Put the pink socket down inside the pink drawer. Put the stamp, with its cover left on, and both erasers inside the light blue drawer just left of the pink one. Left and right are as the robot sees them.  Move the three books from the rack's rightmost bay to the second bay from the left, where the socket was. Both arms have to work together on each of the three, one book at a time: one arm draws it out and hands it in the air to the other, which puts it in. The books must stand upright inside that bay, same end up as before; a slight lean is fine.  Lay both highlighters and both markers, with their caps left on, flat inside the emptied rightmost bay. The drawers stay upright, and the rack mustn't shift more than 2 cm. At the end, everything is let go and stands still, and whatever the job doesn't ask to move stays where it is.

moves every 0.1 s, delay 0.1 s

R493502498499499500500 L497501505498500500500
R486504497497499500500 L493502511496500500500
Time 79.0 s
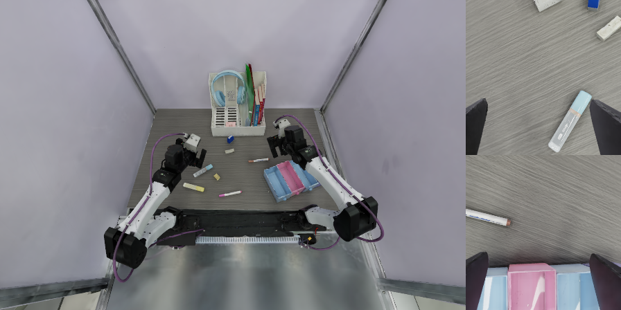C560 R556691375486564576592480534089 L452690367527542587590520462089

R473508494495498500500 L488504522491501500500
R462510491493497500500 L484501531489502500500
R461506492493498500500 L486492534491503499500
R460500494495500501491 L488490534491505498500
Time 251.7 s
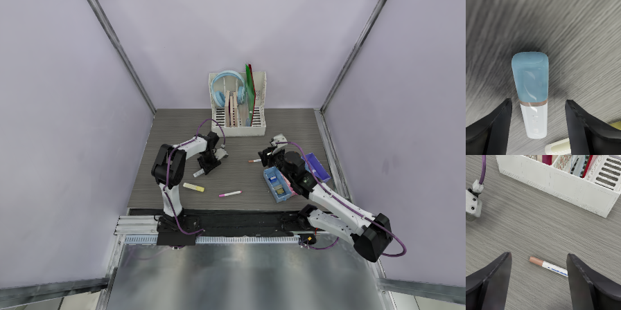C560 R532681362452521585587499550049 L457738363500600498555498416046

L500501502
hold
hold
hold
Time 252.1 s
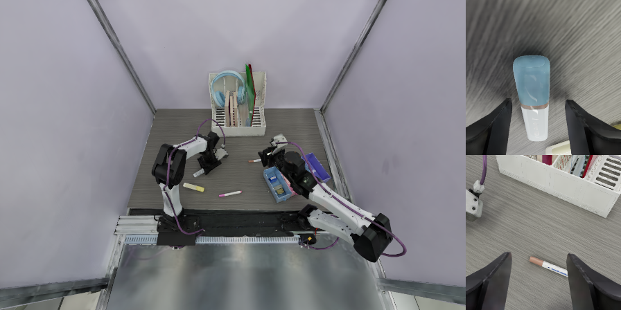C560 R532681362452521585587499550049 L457738364500600498555499416046

hold
R496503498 L499499501500499500460
R491506495501500501500 L499499501500499500460
R480513490 L499499501500499500466
R474520487 L500499501500499500479
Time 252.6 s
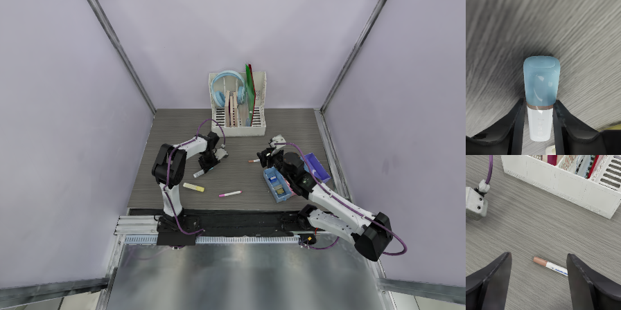C560 R530682360450521584586499552049 L457738364500600498555499416023

R479518490502503501500 L500500500500499500479
R480516492503505503500 L500500500500500500479
R480512493504507504500
R475512492504507505500
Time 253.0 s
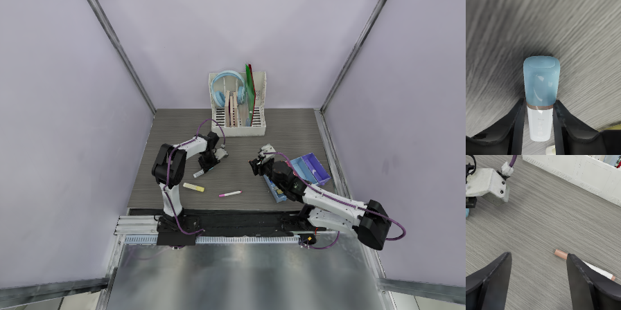C560 R520690355447522582584497555049 L457738364500600498555499416023

R472514491504506505500 L500495500
R474514493504507505500 L500491501
R475512494504508506500 L501489501
R473511494504507506500 L502481502501498500490
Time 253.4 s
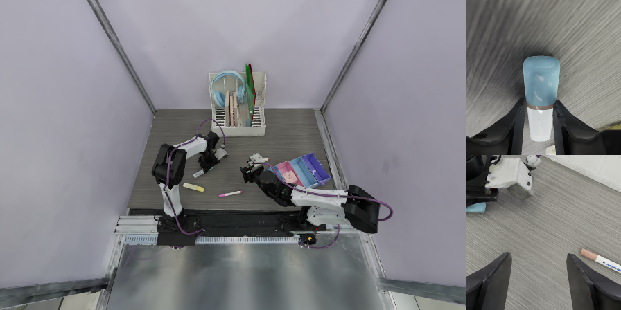C560 R511697350446521582583496556049 L457738364500600498555499416023

R471511495504507507500 L503473503501496499490
R474508498504507507500 L503470504502494499490
R470505504504506508500 L505468504503489498490
R465500510504506509500 L507468504503483498490
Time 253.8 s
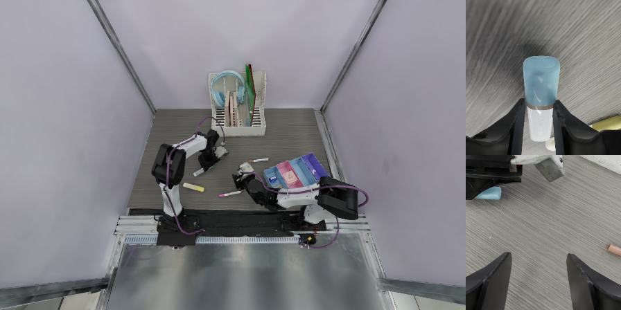C560 R500708346448521583583493555049 L457735365500600498557498418023

R471491511504506510500 L506472503503485498490
R474489515503505509500 L508472504504482497490
R480488519503504508500 L508474504504479497490
R482488521502503506500 L510472505505475496490
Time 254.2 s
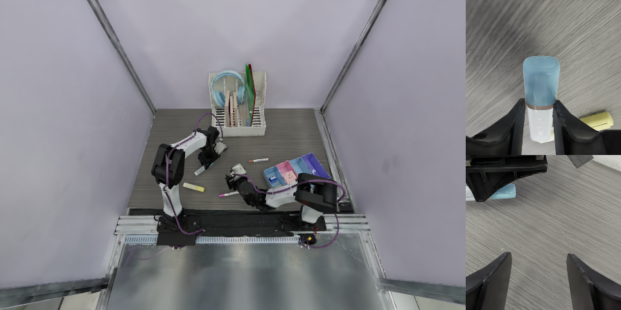C560 R492710348449517584585495553049 L459731366500600499568499427023

R487491521502503504500 L512470507506473496490
R494492515501502503500 L513470507507471496490
R496492510501502503500 L513470506507471496490
R496493507 L513469507507471496490
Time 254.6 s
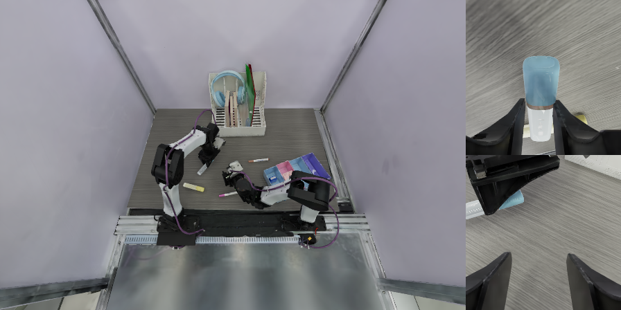C560 R489710352450515585586498551049 L461727368501600502583500445023

R496493506 L514468507508471497490
R497493506 L515467508508471497490
R497493506 L514467508509471498490
R498495506 L513467508509471498490
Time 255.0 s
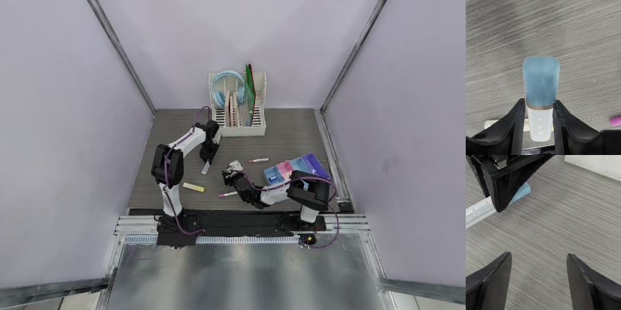C560 R488709352450514585586498551049 L464724370501600505595500469023

R499498504 L514468507509471498490
R500500502 L515467506509471499490
L516467506509471499490
L516467507509471500490
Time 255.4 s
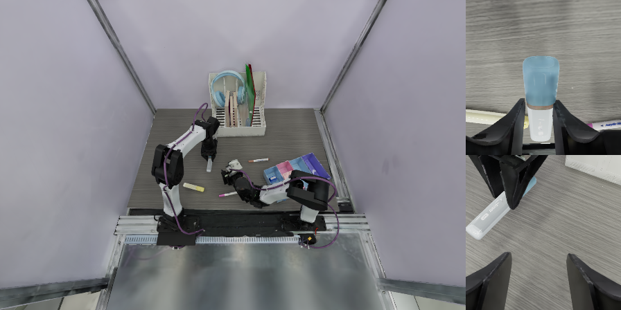C560 R488708353450514586586499550049 L466720372499600510600502496023

L514468507509471500490
L510474504507479500490
L509478503506480501490
L508481502505482501490
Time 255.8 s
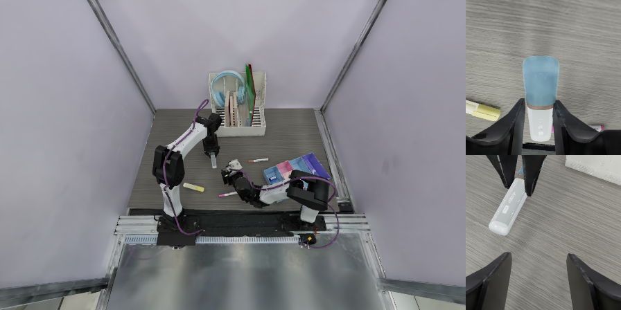C560 R487708353450513586586499550049 L470714374496599514598501518023

L509480503506482501490
L510483504506483502490
L509486503505483502490
L509487503504484502490
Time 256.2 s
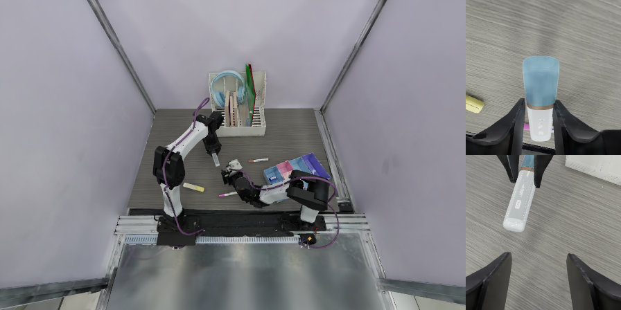C560 R487708353450513586586499550049 L472711375492598517593501536023

L507490503503486502490
L506491502503488502490
L504492501503492502490
L504493499502495502490
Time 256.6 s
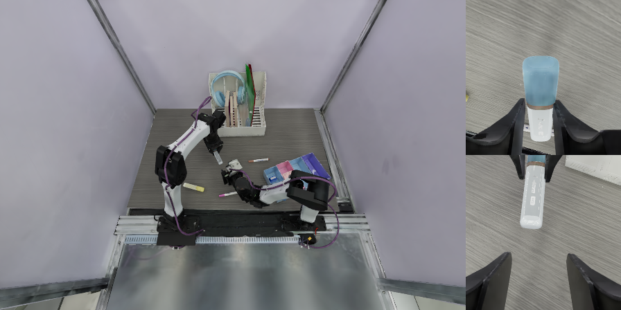C560 R487708353450513586586499550049 L473709376489598517588501548023

L503493500502498502490
L503493500
L503493500
L503493500
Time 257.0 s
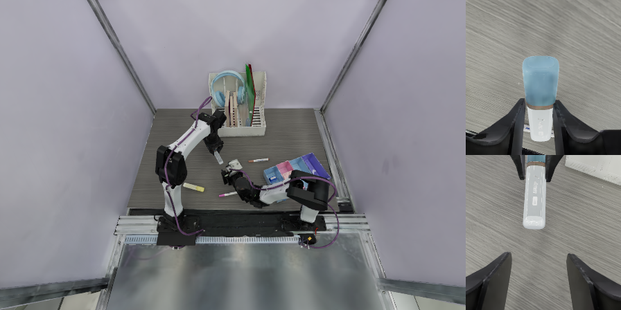C560 R487708353450513586586499550049 L473709376488598517586502550023

L503494500
L502496500
hold
hold
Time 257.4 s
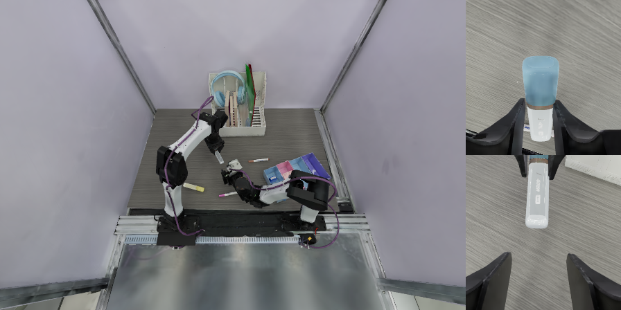C560 R488708353450513586586499550049 L474708376487597519587502550023

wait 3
R497500504
R494500507500499499500
R490501512
R487504514
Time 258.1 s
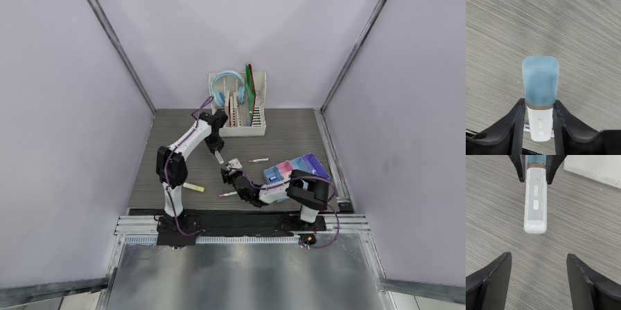C560 R487707354451513586587500550049 L474708376487597519586502550023

R487508513499497498500
R488508512499496497500
R488508510500496497500
R488507509500496498500
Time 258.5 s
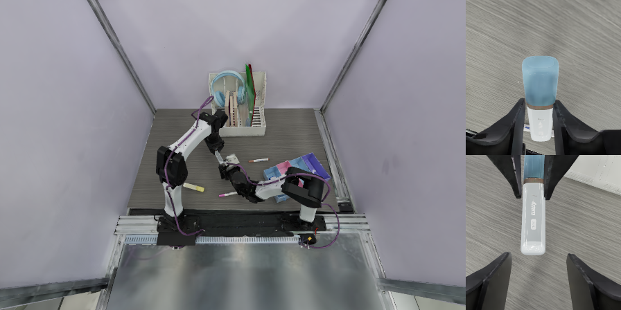C560 R484707360452513587588501548049 L474708376487597519586502550023

R490507505500496498500
R492506505500496498500
R492504504500496498500
R491503505500497498500
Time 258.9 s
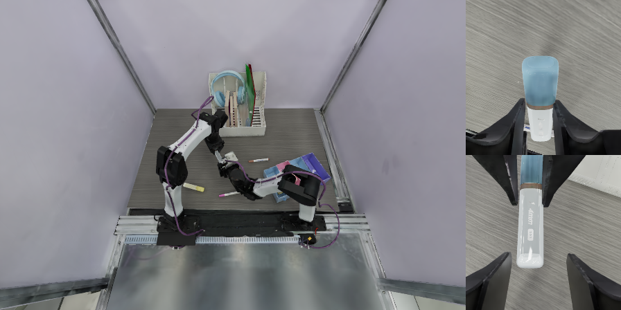C560 R483708363452513587588500548049 L474708376487597519586502550022

R491504504500497498500
R492506504500497498500
R493507505500497497500
R494507503500497497500
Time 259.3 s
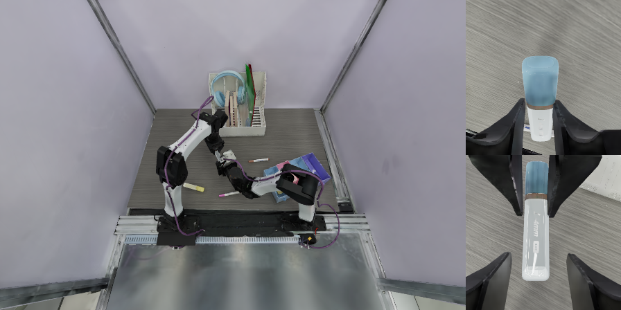C560 R481708365451513586587501549049 L474708376487597519586502550022

R495505501500497498500
R496505498500497498500
R497505498500497498500
R497505498500497498500
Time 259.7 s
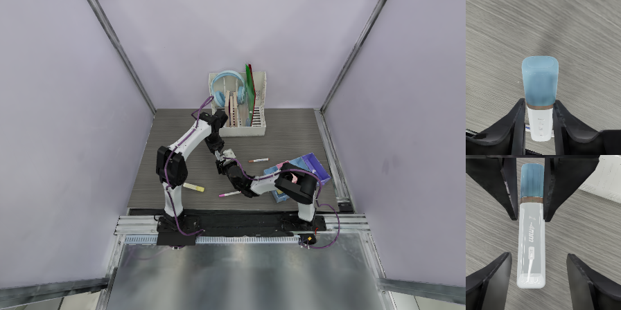C560 R481708366452513587588500548049 L474708376487597519586502550022

R497505498500497498500
R497504498500497498500
R498503498
hold
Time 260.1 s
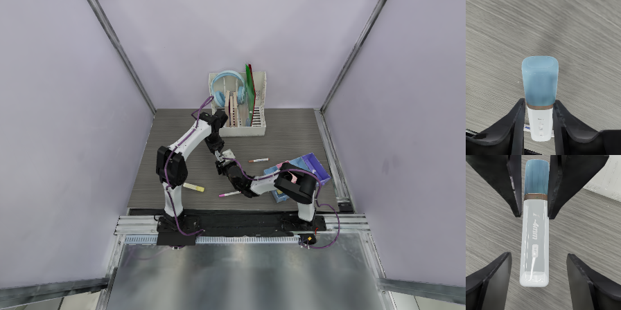C560 R480709366450514586586499550049 L474708376487597519586502550022

hold
hold
hold
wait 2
R501501500500501500460
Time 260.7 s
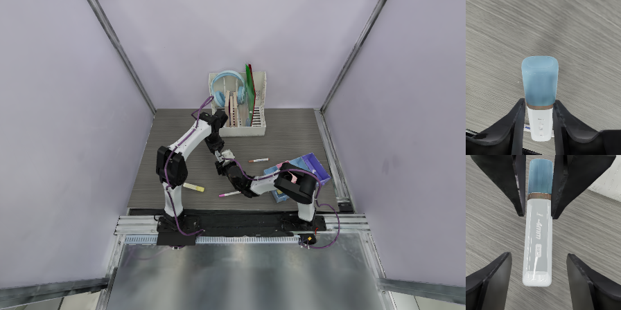C560 R480709366449514585586499551049 L474708376487597519586502550022

R501501500500501500460
R501501500500500500461
R501501500500500500479
R501500500500500500479
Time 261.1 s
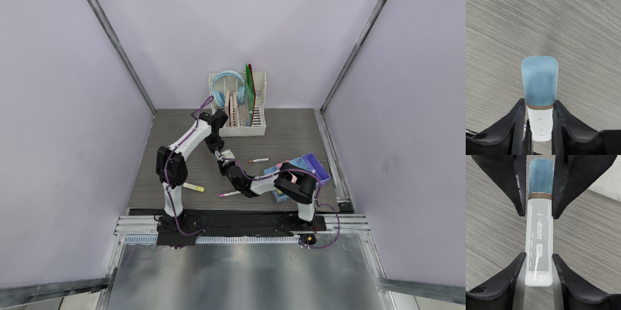C560 R480709366449514585586499551022 L474708376487597519586502550022

R501501500500500500479
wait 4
L500500500500500500520
L500500500500500500520
L500500500500500500519
hold
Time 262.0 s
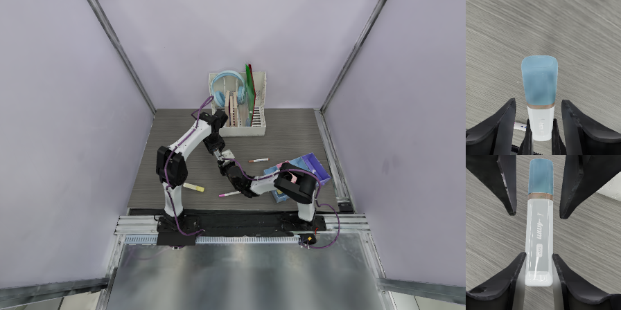C560 R480709366449514585586499551022 L474708376487597519586502550040

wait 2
R499498500
R499498500
R499498500
R500498500 L499497500
L499494501
L495486503
L492480504
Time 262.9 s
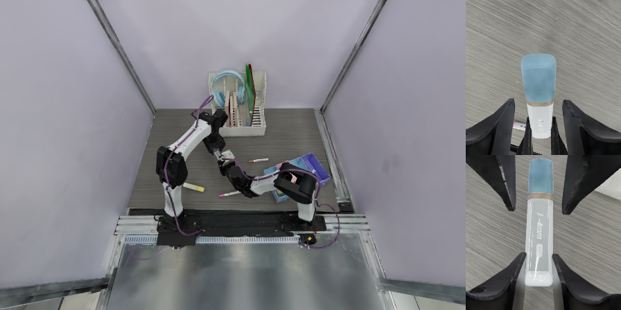C560 R480710366449514585586499551022 L474706376487597520586501550041

L481478505
L471480505497499501500
L461491496495495501500
L458498488494492500500
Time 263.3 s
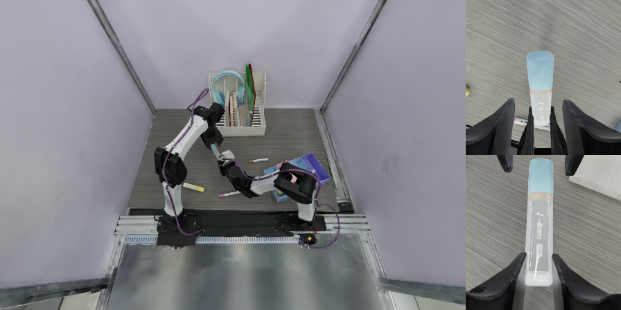C560 R480710366449514585586499551022 L471699379488597522586499551041

L463508473493489499500
L468511461493486497500
L478506465497487496500
R505497503498501500490 L482506469500485495500
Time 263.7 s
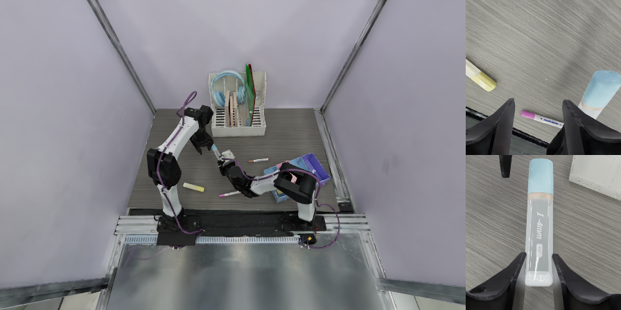C560 R480710366449514585586499551022 L459702372485598511580506559041

R509496505497503500490 L483510471501482494500
R511495506496503500490 L485514474500483495500
R522490511493505499490 L483515473499482495500
R531484515490507500490 L484515474500481494500
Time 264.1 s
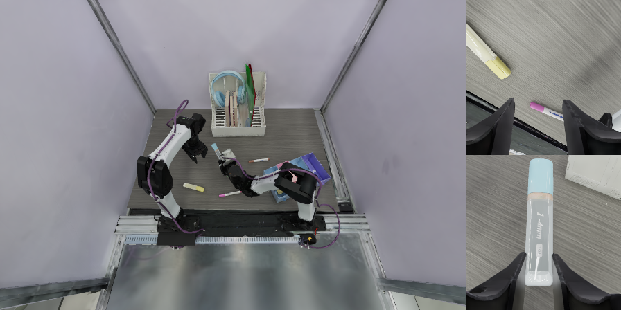C560 R481710367451516586586498550022 L453704362487599506572506569041

R532484514489507500490 L485516474500482494500
R535486515487508500490 L485516473500482494505
R535492514485508499490 L487516475501483495505
R537494515483508499490 L486519474500483495500
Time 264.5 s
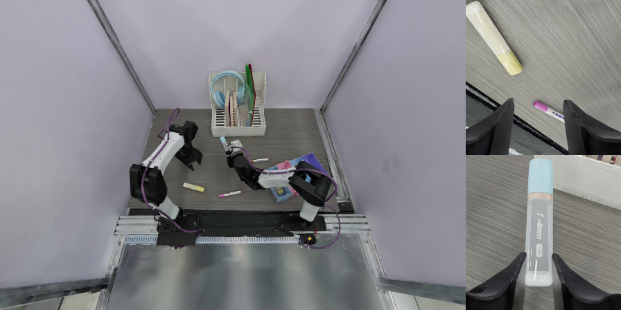C560 R492704374458521588591502542022 L448709354490599502561505579044

R525492510486506500490 L490515481500486496500
R525486512487506502490 L490516483500486495500
R526484512487506502490 L490519482501486495500
R532482515485507502490 L488525476500484495500
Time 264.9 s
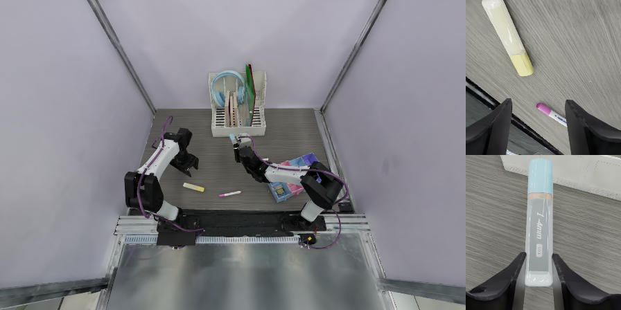C560 R502703378465532588594505535022 L445712348492600500552504586046

R525483512489506502490 L491518481500487496500
R526482512488506503490 L494519487501488496500
R527485511487506503490 L495522490501489496500
R531483514485506503490 L494529486500488496500
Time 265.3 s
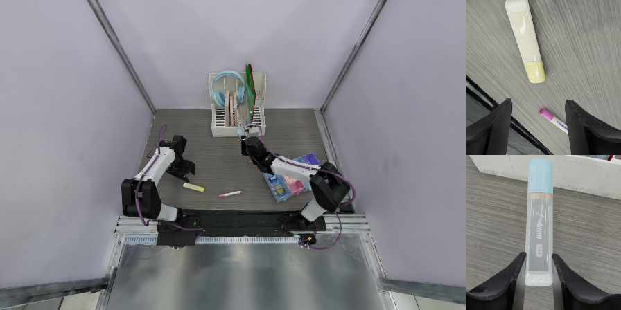C560 R511700384471542586596509527022 L441718342496600499540503591046

R525482511489506504490 L495522488500490496500
R526480511489506504490 L498519494501492497500
R525482510488505504490 L499519498502494497500
R530479515486506505490 L499523496501494498500
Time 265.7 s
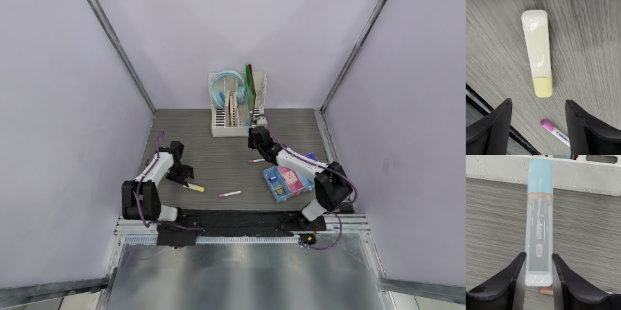C560 R521697390477550583597513520022 L440724340498600497534503594046

R524482513489506504490 L499520494500495498500
R522490515488505504490 L500516496500496499500
R519500517485504503490 L500514497500496499500
R518503519484504502490 L500514496500497499500
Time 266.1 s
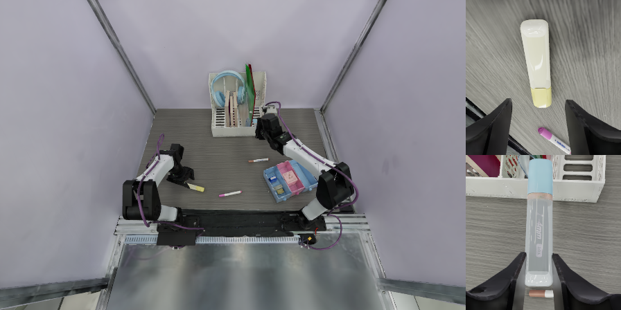C560 R530690397480555581598518512022 L439727339498600499532502595046

R517505528484505502490 L500513494498497499500
R511509530485503502490 L500511493498497499500
R502510520488501502490 L500509493498497499500
R497516520489500502490 L500509493498497499500
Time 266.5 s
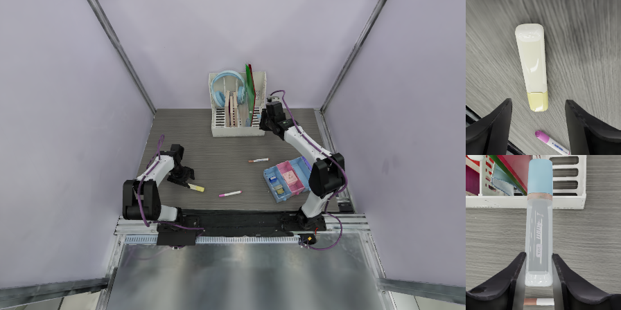C560 R536689407483562577598520506022 L439728340499600500531501595046

R496519521489499501490 L500509492497497499500
R495511520492499501490 L500507493498498499500
R495512524493499501490 L499504496
R499513520492500500490 L500502498
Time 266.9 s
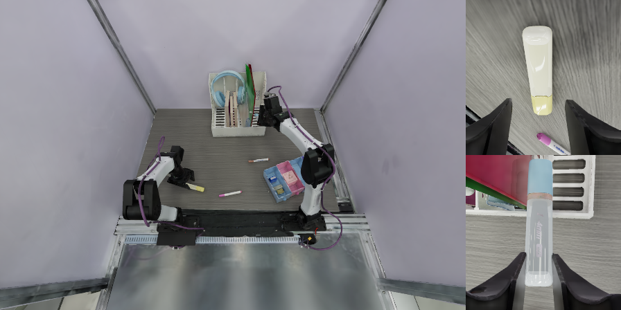C560 R534695416481567571597522506022 L440730339499600498530502595046

R497509521493500500490
R497510520494499500490
R499511513494499499490
R499509509494499499490
